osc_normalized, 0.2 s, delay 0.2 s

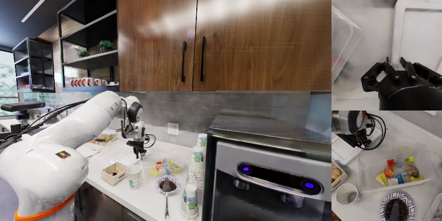R 643 302 19, 0 0 -100, -5 100 0, 44. Camera -71 -410 558, 84 53 -10, 53 -85 2

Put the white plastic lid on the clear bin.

[-0.004, -0.003, 0.014, 0.000, 0.000, 0.000, 0.95]
